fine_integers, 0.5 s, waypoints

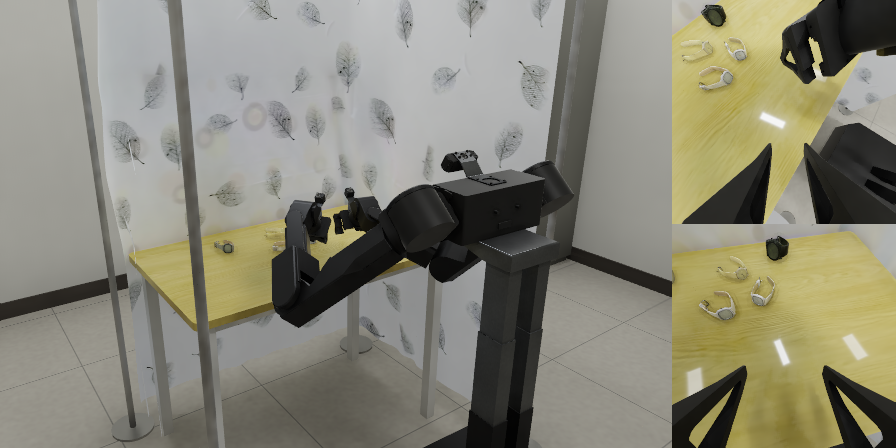R 701 -2 107, 71 -12 -70, -17 -99 -1, 84. L 616 161 136, 41 -53 -75, -80 -61 0, 36. Base. Camera -821 1013 794, 79 -50 -34, -54 -84 0
70149,-234,10660,28285,-2497,11959,8424,61576,16137,13554,23948,-11873,9170,3648,0,0,0

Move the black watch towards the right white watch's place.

70123,-243,10657,28288,-2503,11963,8391,61569,16135,13544,23952,-11871,9172,3618,2258,884,-122
